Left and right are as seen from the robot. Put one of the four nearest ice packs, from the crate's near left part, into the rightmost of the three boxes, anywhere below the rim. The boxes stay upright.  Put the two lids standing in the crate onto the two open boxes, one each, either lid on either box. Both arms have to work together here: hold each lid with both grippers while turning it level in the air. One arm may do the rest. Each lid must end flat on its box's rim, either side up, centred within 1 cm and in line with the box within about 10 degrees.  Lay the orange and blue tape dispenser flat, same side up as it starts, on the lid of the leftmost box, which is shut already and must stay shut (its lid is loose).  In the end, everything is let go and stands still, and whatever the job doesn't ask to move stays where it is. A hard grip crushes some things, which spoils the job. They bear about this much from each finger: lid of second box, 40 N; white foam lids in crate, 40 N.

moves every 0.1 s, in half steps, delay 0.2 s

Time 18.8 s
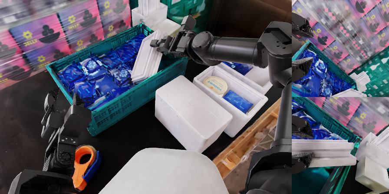C552 R506652442456558568579562498032e583581332 L434615342480514597578562507045e423643216

R496500502500500500494
R502498501500500500487
R498500499500500500487
R498498499500500500487
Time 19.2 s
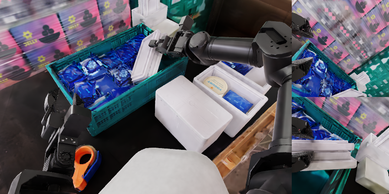C552 R504652443456558568579562498027e581582333 L434615342480514597578562507045e423643216

R498498499500500500489
R498500499500500500489
R498500499500500500494
R498500499500500500494
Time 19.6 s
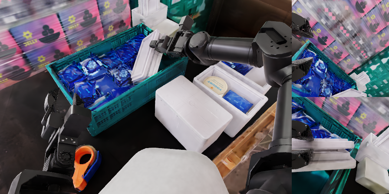C552 R504652443456558569579562498019e581582333 L434615342480514597578562507045e423643216

R498500499500500500494
R498500499500498500504
hold
hold
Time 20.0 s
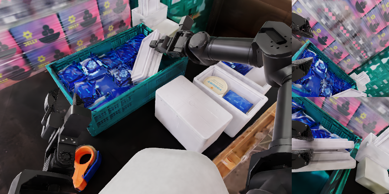C552 R504652443456558569579562498019e581582333 L434615342480514597578562507045e423643216

R503474492
R505450486
R506422485
R506412482
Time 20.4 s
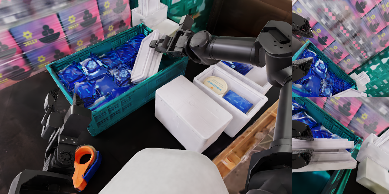C552 R504650441456559568579561498019e583581332 L434615342480514597578562507045e423643216

R490402473
R476398465
R456394455503496502500
R447392451
